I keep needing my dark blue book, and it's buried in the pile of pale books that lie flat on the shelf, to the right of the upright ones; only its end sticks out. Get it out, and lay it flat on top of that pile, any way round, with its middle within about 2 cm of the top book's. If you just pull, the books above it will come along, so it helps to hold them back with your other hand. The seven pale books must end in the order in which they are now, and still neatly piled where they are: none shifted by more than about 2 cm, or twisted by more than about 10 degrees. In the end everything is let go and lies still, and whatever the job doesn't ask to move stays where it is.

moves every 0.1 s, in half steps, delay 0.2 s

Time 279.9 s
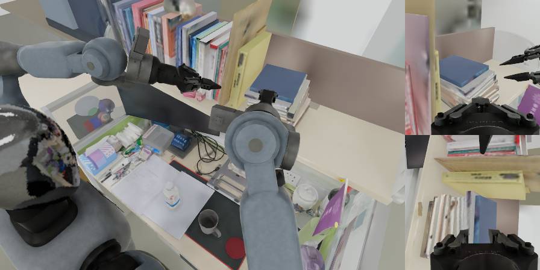C547 R544595374531540586513408538032e535623242 L514594384592536513515499401000e358582400

R500510497
R500510497
R500510497
R499508498
R500506500
hold
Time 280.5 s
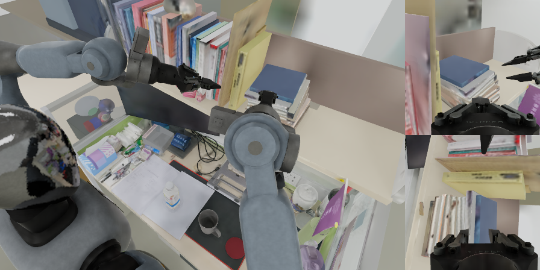C547 R544596373531540586514408538032e535623241 L514594385592536513515499401000e358582400

hold
hold
hold
hold
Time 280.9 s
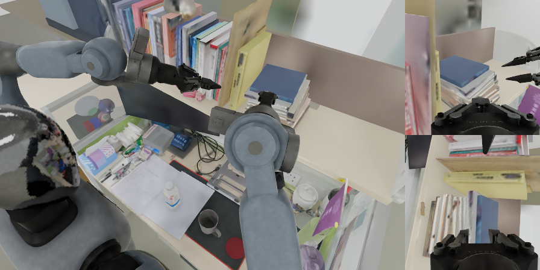C547 R544596373530541586514409538032e535623241 L514594385592536513515499401000e358581400

hold
hold
hold
hold
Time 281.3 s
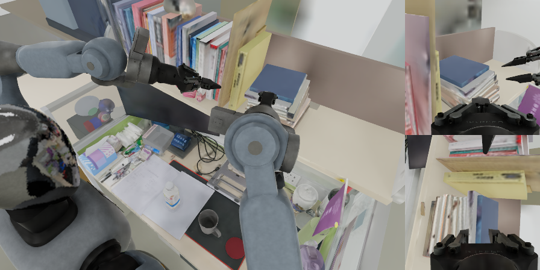C547 R544596373530541586514409538032e535623241 L514594385592536513515499401000e358581400

hold
hold
hold
hold
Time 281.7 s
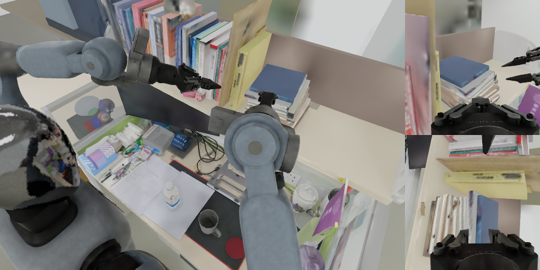C547 R544596373530541586514409538032e535623241 L514594385592536513515499401000e358581400

hold
hold
hold
hold
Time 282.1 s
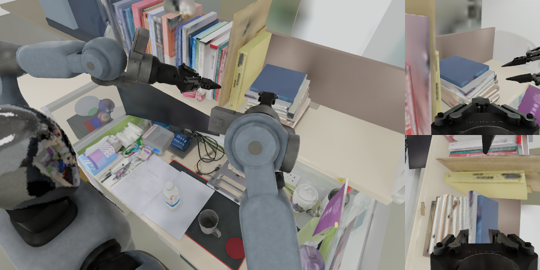C547 R544596373530541586514409538032e535623241 L514594385592536513515499401000e358581400

done
